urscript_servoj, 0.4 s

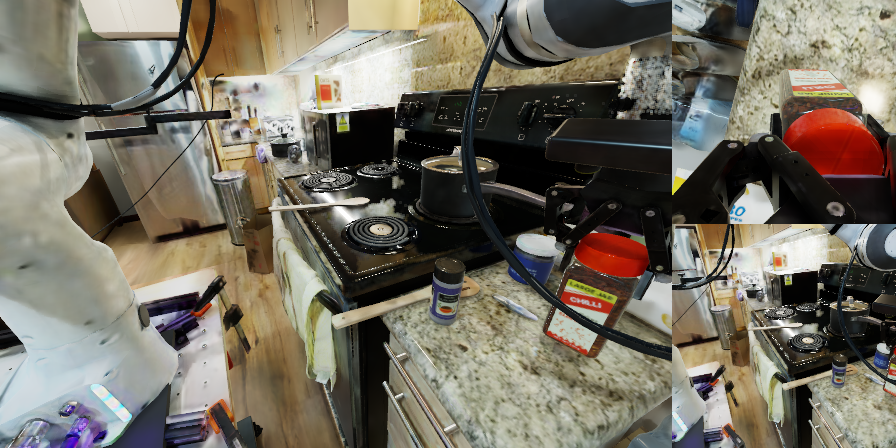R joints -2 23 -29 -104 15 125 -48, 566 -302 148, 1 0 -100, -20 98 0, 58. Camera 197 -389 356, 37 81 -45, 89 -44 -7
servoj([-0.0404, 0.4046, -0.5062, -1.8209, 0.2620, 2.1823, -0.8378])
rq_move(86)

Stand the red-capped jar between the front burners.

servoj([-0.0267, 0.3762, -0.5141, -1.8426, 0.2310, 2.1718, -0.8070])
rq_move(203)
